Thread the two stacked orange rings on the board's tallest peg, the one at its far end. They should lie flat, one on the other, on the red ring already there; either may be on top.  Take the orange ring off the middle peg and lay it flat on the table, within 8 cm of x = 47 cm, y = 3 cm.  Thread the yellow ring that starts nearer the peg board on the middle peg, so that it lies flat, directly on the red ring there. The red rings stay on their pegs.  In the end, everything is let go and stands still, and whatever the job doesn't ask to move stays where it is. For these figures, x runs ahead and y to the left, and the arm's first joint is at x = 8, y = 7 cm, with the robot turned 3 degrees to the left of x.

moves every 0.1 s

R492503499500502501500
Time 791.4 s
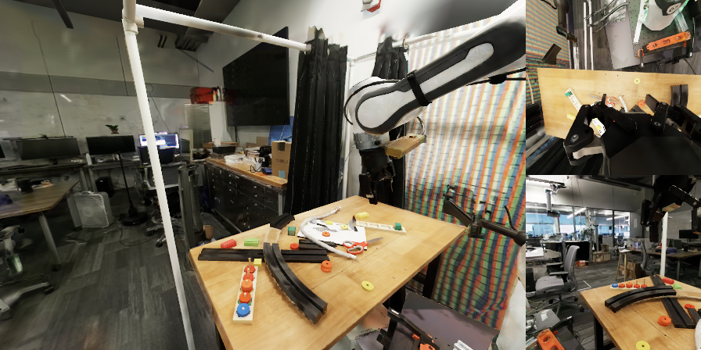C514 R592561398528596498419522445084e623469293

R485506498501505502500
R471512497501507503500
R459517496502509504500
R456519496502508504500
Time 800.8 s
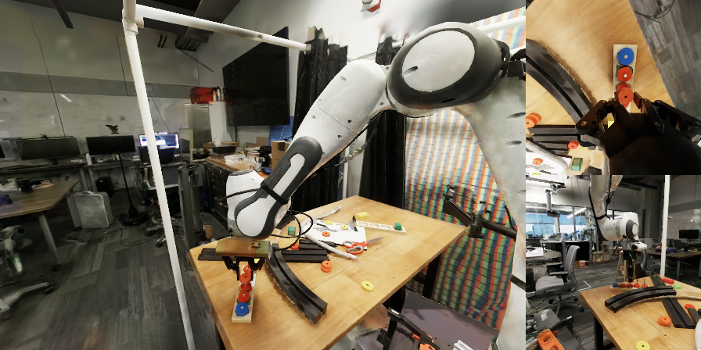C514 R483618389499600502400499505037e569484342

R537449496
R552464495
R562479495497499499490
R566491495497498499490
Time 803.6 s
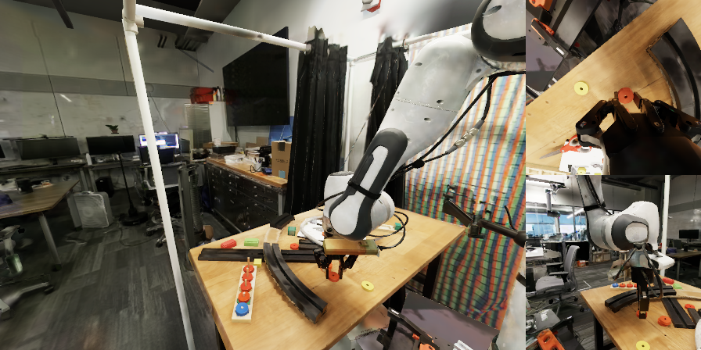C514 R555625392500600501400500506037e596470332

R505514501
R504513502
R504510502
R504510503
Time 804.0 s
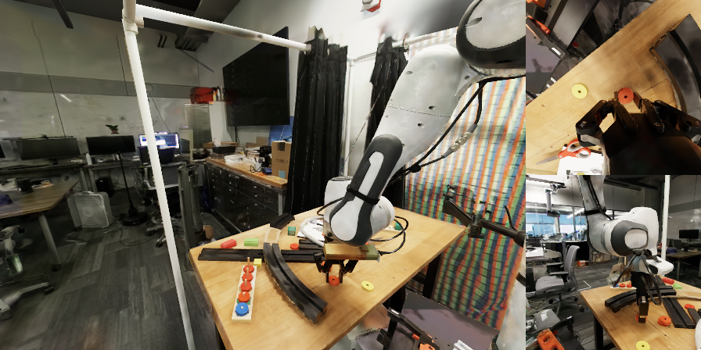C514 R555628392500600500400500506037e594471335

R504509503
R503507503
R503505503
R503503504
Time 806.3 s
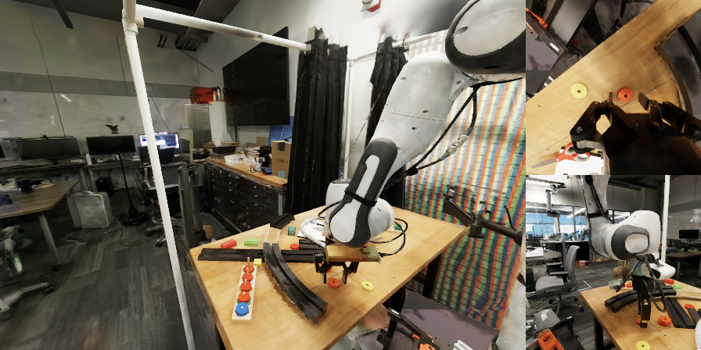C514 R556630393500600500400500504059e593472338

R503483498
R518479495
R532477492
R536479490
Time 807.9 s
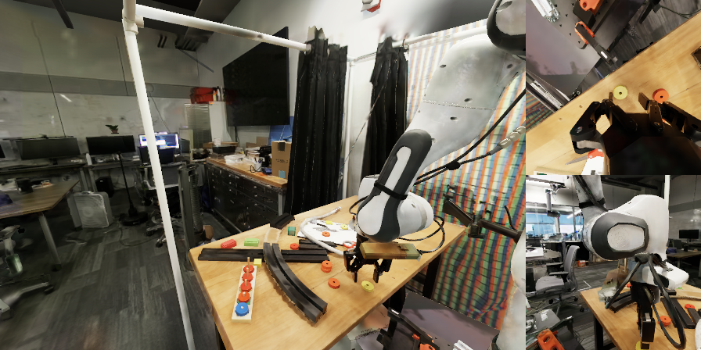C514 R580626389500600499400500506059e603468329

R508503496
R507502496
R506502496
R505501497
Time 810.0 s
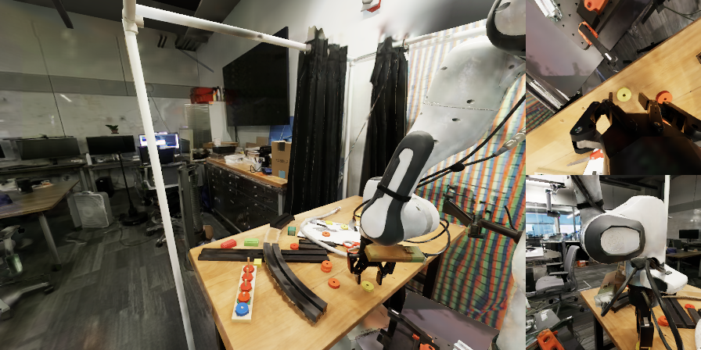C514 R581627388500600500400500505059e603468329

R500507502
R501510502
R501513501
R501513501
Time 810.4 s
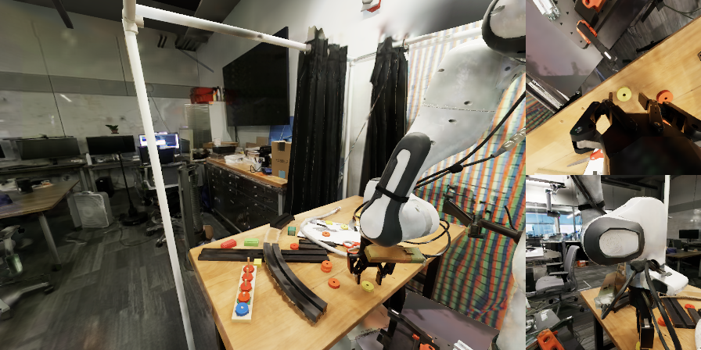C514 R582628388499600501400499506059e603468330

R501511501
R500509501
R499507502
R499506502
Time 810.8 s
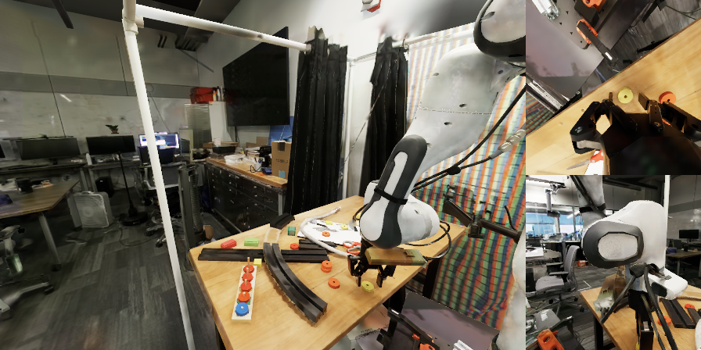C514 R582630388499600501400499506059e602469332

R499505502
R499505502
R498504502
R498503502
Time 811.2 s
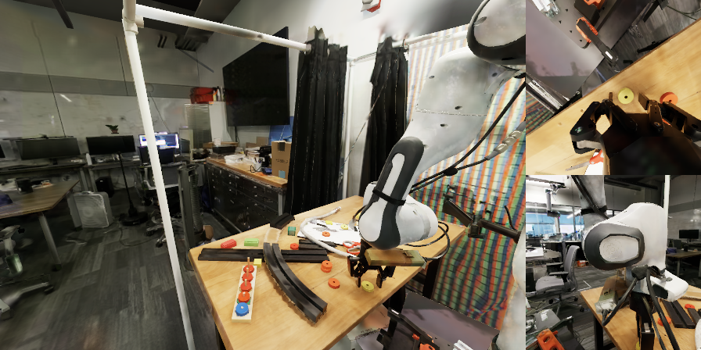C514 R582631388500600500400500505059e601469334

R499501501
hold
R500499499500500500460
R501499499500500500460
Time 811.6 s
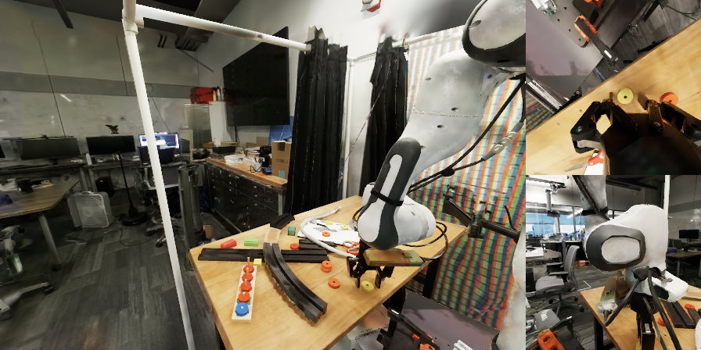C514 R582631389500600500400500505052e601470334

R501499499500500500460
R501499499500500500460
R501499499500500500462
R501499499500500500465
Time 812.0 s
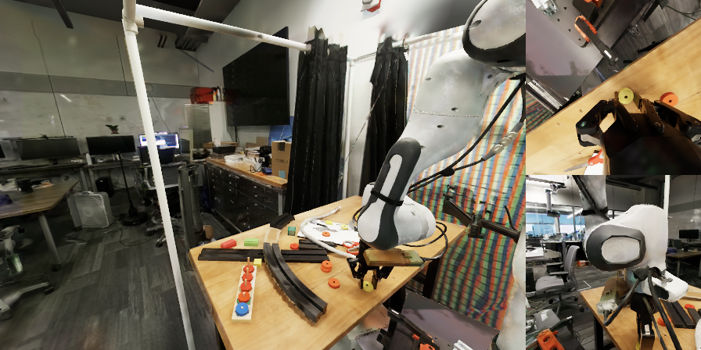C514 R582631389500600500400500505036e601470334

R501499499500500500465
R501492499500500500465
R501484499
R496465499
R492448498
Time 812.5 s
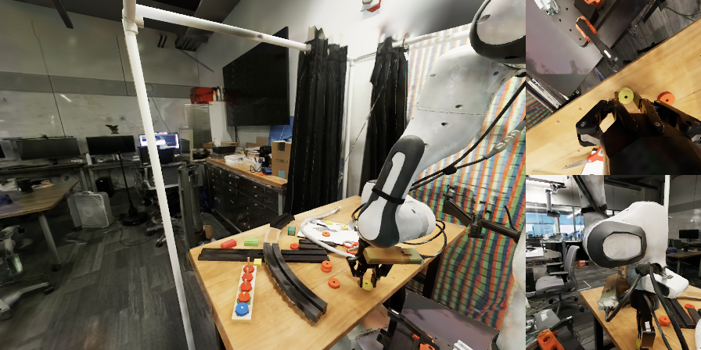C514 R581630389500600500400500504036e601469333

R480446498
R470449498
R462458496
R469473494
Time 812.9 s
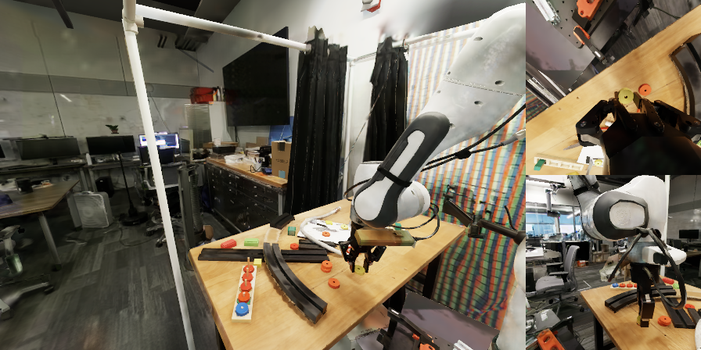C514 R572615390499600501400499503036e608466318

R466484495
R462492496
R455496496499502498490
R461498497498502498490
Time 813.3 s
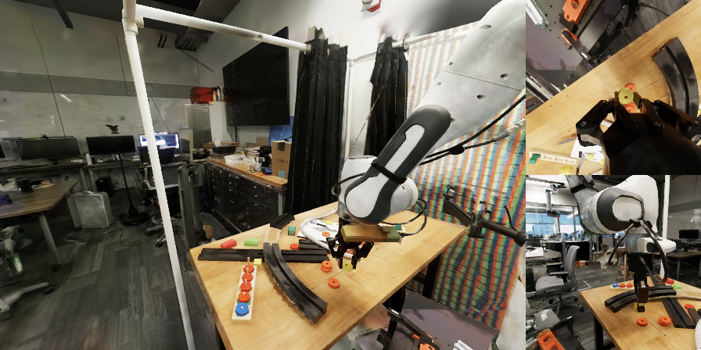C514 R562612389499600502400499502036e607466316

R459501498498503498490
R457502499497503499490
R452503499497503499490
R460503499497503499490
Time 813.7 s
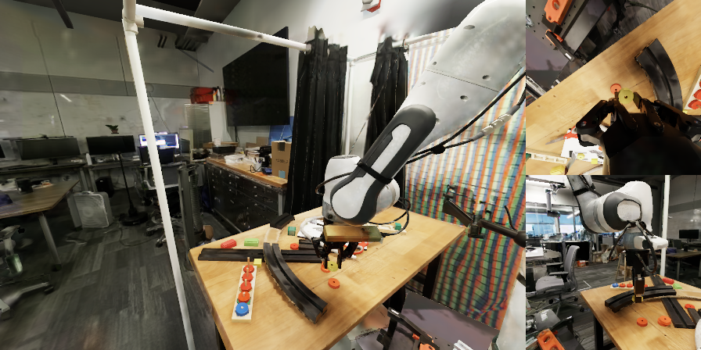C514 R550611389499600502400498502036e603466319

R458504499497503498490
R456504499497503498490
R451503499498503498490
R459503499498503498490
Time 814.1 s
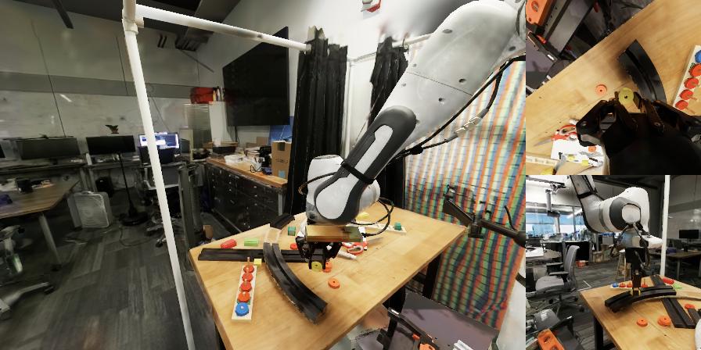C514 R538611388498600501400498503036e598468323

R458504499498502498490
R458504500498502497490
R453503501499502497490
R461503501499502497490
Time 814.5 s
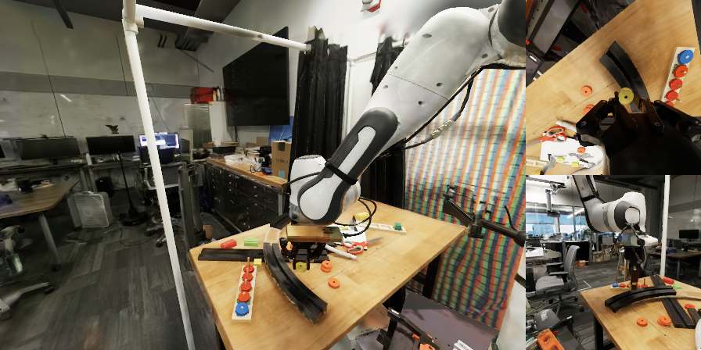C514 R525611388498600501400498503036e593469327

R459504501499502497490
R458505501499502497490
R454504502499502497490
R462504501499502497490
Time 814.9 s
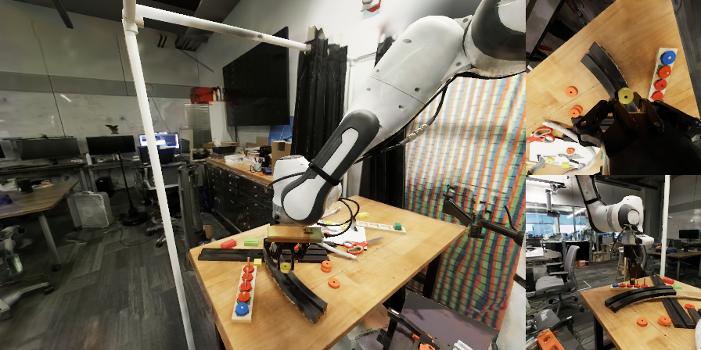C514 R513611388497600501400497503036e588472331

R460504501499503497490
R458505502499503497490
R453504502499503497490
R461505502499502497490
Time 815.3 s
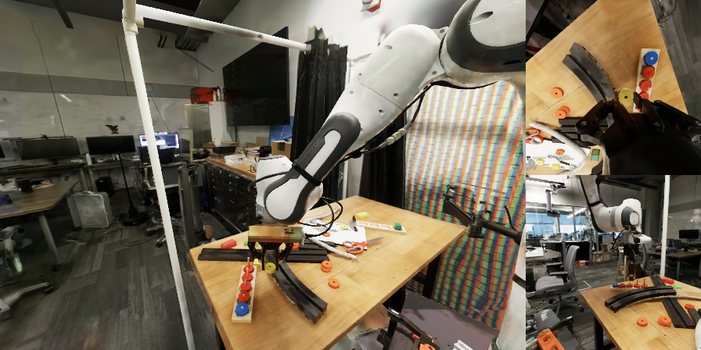C514 R501610387497600500400497503036e582474335

R461507502500502497490
R464509503500502497490
R466510502500502496490
R471509502500502496490
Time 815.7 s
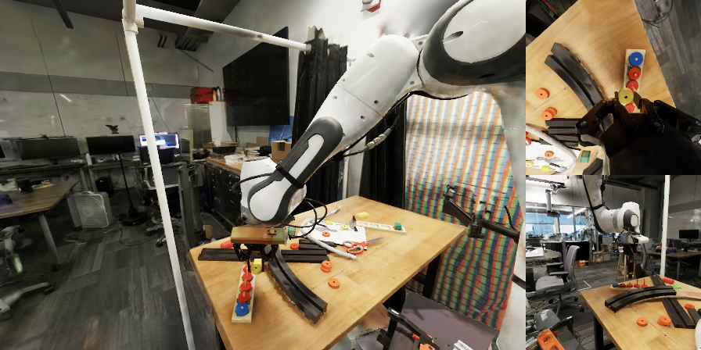C514 R492611387497600500400497503036e577478338

R477512502500502496490
R483514503500503497490
R487515503500503497490
R491515503501503497490
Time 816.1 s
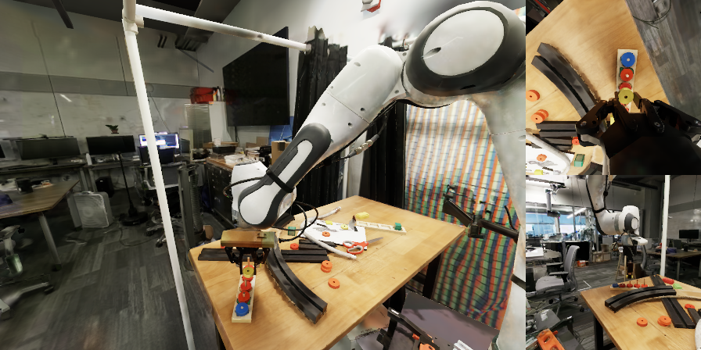C514 R486614387497600499400498503036e573481341

R492513503501502497490
R493511503501502497490
R495511503501502497490
R496512503501502497490
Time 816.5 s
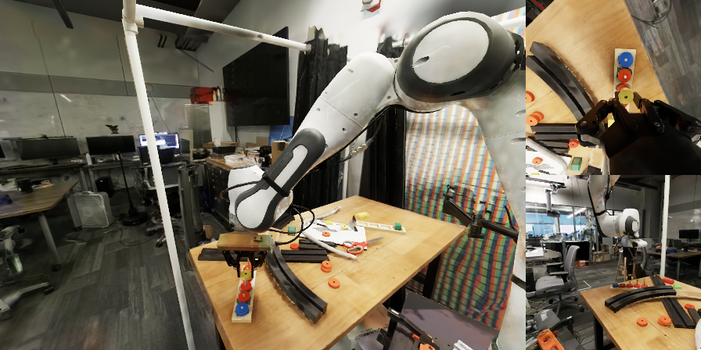C514 R484616387498600499400498503036e571483342

R498512503501502497490
R499510503502502497490
R499507504502502498490
R500505504502503498490
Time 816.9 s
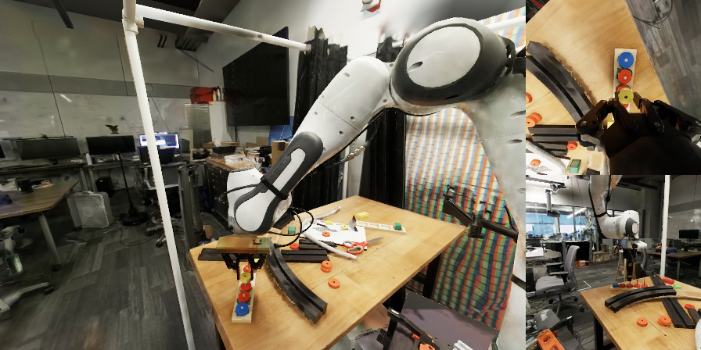C514 R483618387499600498400499503036e570484343

R500504504502503498490
R500504504502503498490
R500504503
R500503502
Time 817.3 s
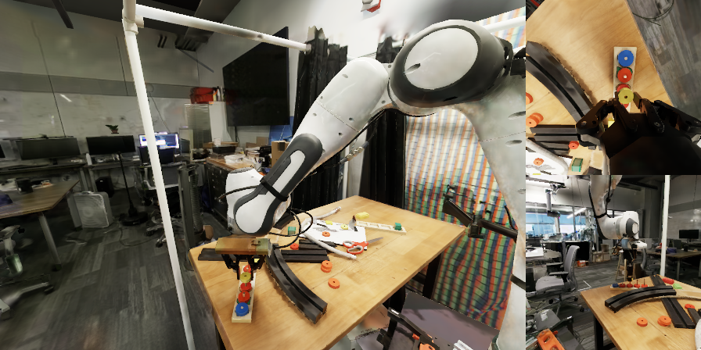C514 R483619388500600500400500505036e569484343

hold
hold
hold
hold
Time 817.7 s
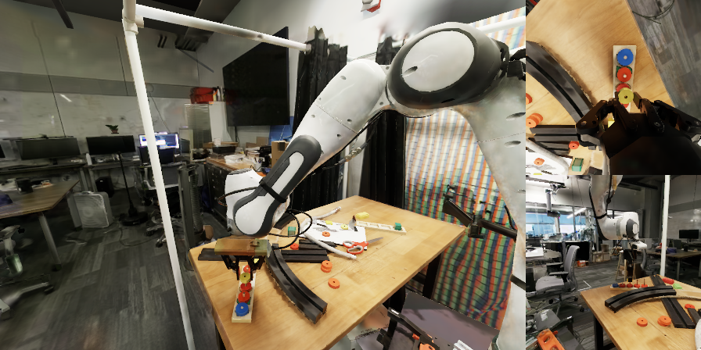C514 R483619388500600500400500505036e568485343

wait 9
R500500499
hold
R500502499
R500502499
R500503499
R499503500
R499504500
R499504500
R498504501
R498505501
R498505501
R498505501
R498506501
R498506501
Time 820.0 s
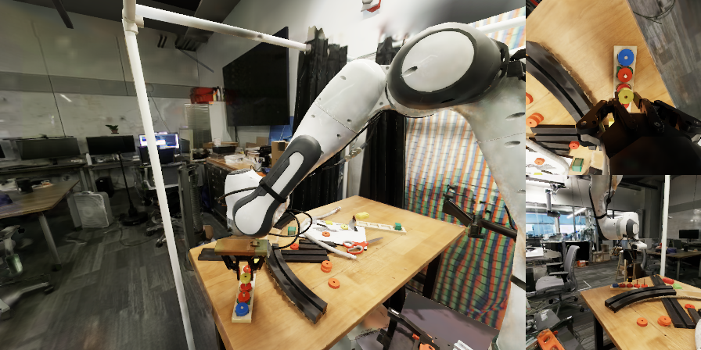C514 R483620388501600500400501505036e568485343

R498506501
R498505501
R498504501
R498503501
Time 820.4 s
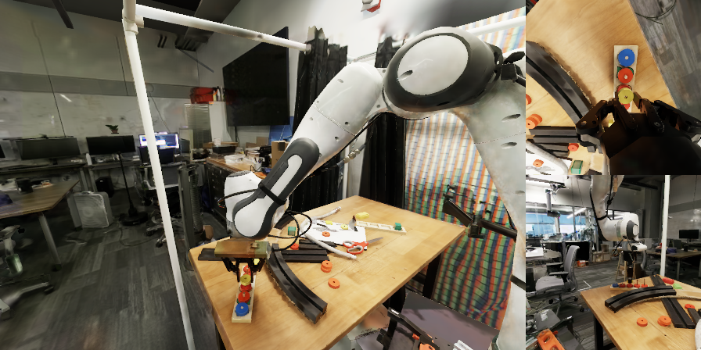C514 R483621388501600499400501505036e567486344

R499504501
R499506501
R499508501
R499509501
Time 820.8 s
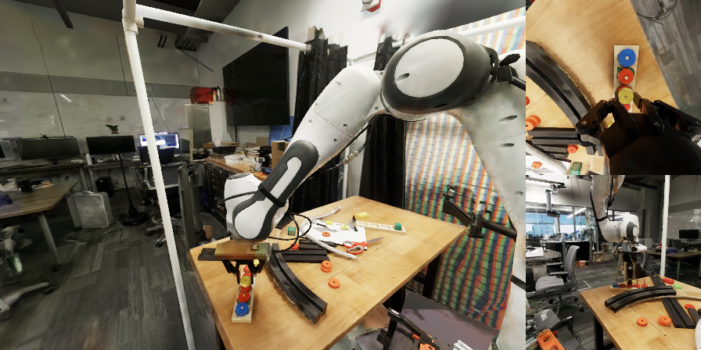C514 R483623388501600499400501505036e567487344

R499510501
R499510501
R499507501
R499504501
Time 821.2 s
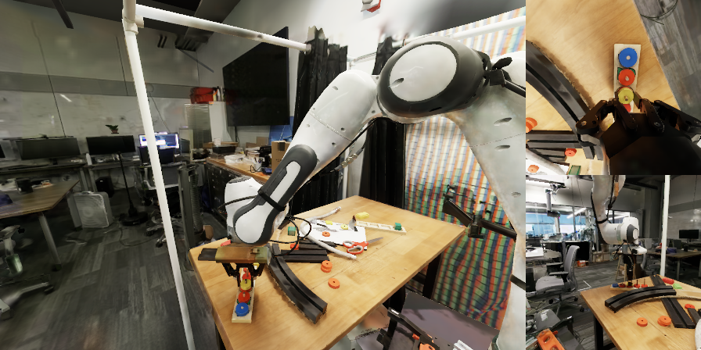C514 R483625388501600499400501504036e566488345

R499502501
R499502501
R500502501
R500502500
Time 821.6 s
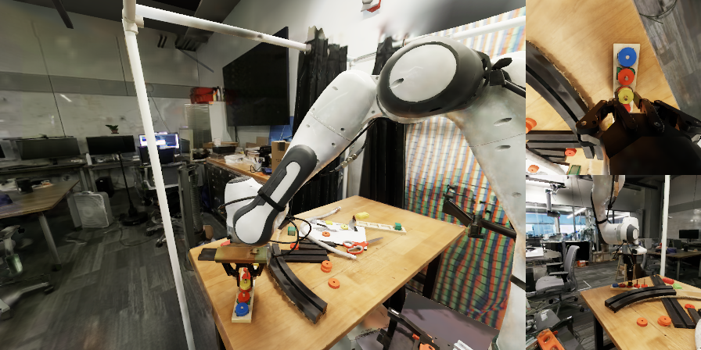C514 R483625388501600500400501505036e566488345

R501502500
R501502500
R501502500
R501502499
R502502499500499500523
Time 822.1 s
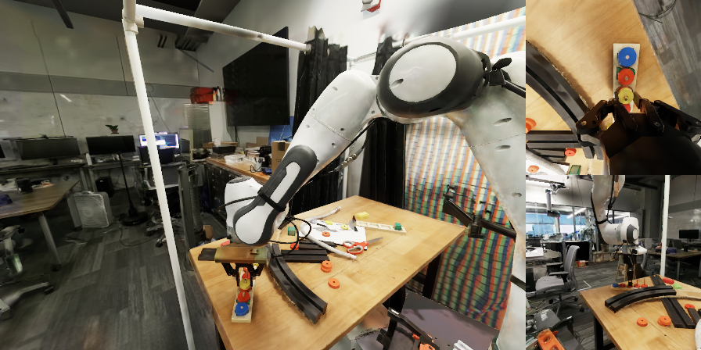C514 R483625388500600500400500505036e566488345

R502501499500499500523
R503501499500500500523
R503499498500500500518
R503488498500500500509
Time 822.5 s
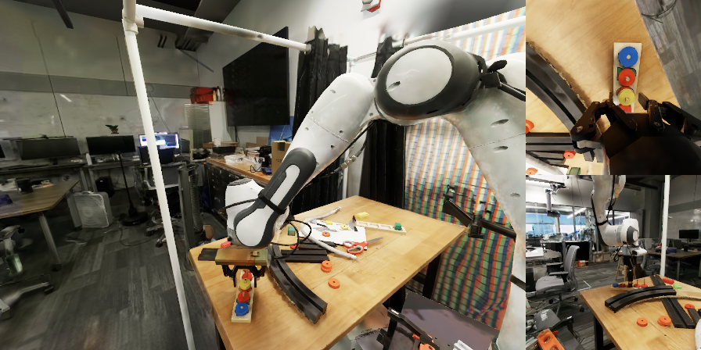C514 R483627388500600500400500505059e565488345

R502478498
R504459499
R507441500
R522442503
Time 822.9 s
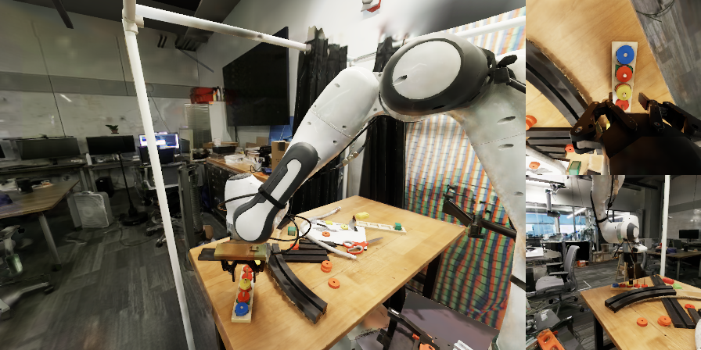C514 R482623389499600501400499505059e566487344

R537450505
R551462506
R546476502497498499500
R549483502497498499500
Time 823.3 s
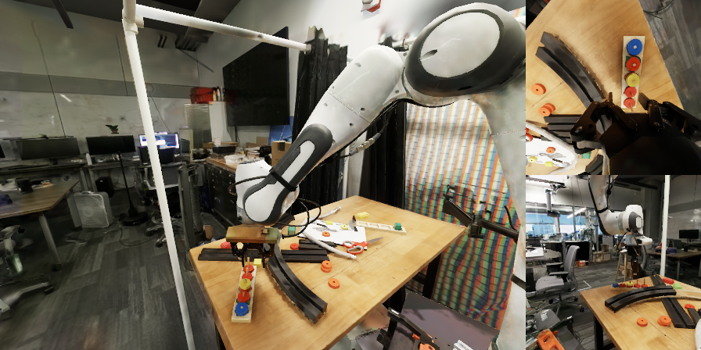C514 R491613394500600502400500507059e574480341

R549486502497498499500
R552487504497498500500
R543487503498498501500
R544486504499497502500
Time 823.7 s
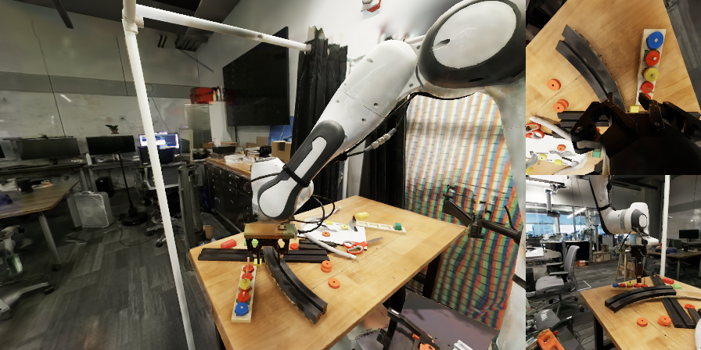C514 R503613397501600501400501507059e579477340

R545486504499497502500
R550486505499497501500
R542486503
R543486504
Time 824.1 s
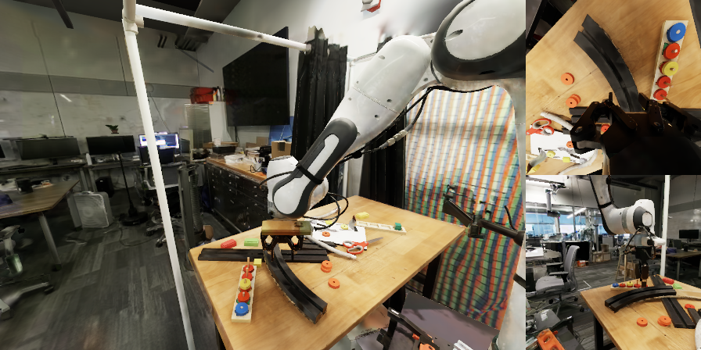C514 R515613401502600501400502507059e584475338

R544487504499498502500
R548487506499498502500
R540487504499498502500
R542487505499498502500
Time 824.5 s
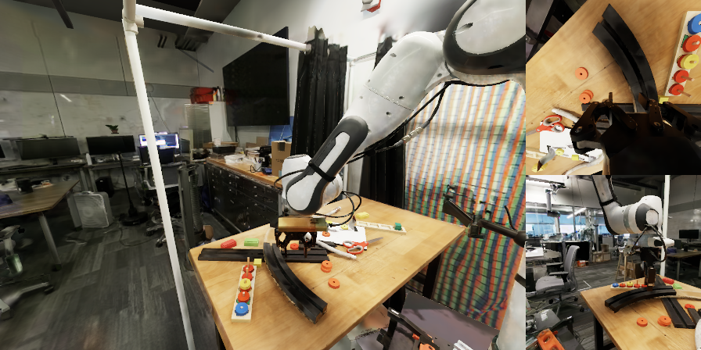C514 R526613404502600501400502507059e588473337

R542487505499498502500
R547488506499498502500
R539488504499498502500
R540489505499498502500
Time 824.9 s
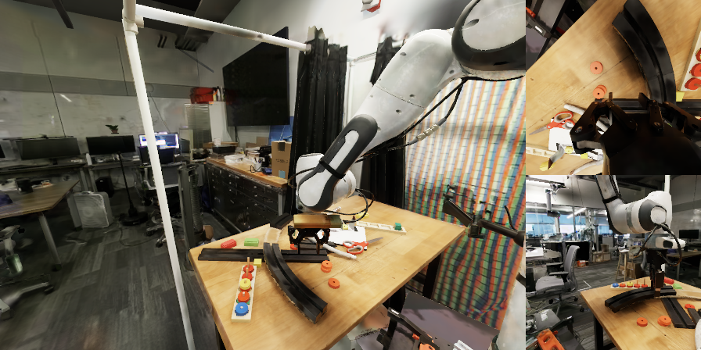C514 R539613408502600500400502507059e592472336

R541491505499497502500
R545492506500497502500
R542502506500498502500
R535508503500498502500
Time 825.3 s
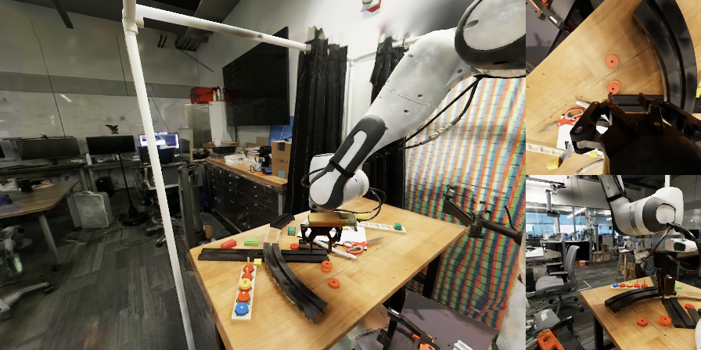C514 R551614412502600501400502507059e595471336

R525512500499498502500
R515510498499497502500
R508512498499497502500
R504512499499498502500
